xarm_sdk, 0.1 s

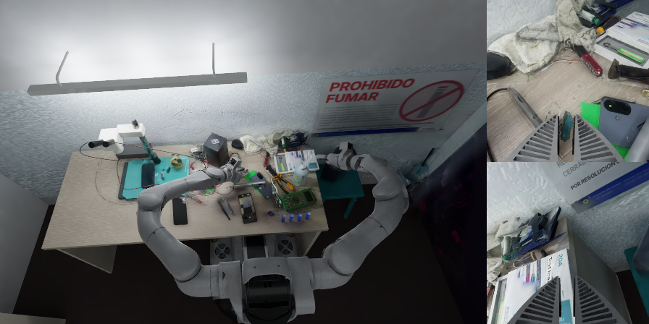R 676 -390 57, 59 38 -71, -8 -85 -52, 19. L 641 30 20, 50 -48 -72, -69 -72 0, 20. Camera -146 49 1367, 53 -1 -85, -6 -100 -2
right.set_servo_cartesian([676.2, -390.1, 57.3, -143.8, -28.4, -24.5])
right.set_gripper_position(132)
left.set_servo_cartesian([641.4, 30.0, 19.7, -179.9, -43.6, -43.9])
left.set_gripper_position(144)

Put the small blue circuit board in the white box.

right.set_servo_cartesian([676.1, -390.1, 57.2, -143.9, -28.4, -24.4])
right.set_gripper_position(128)
left.set_servo_cartesian([641.5, 29.8, 17.9, -180.1, -43.8, -43.8])
left.set_gripper_position(150)
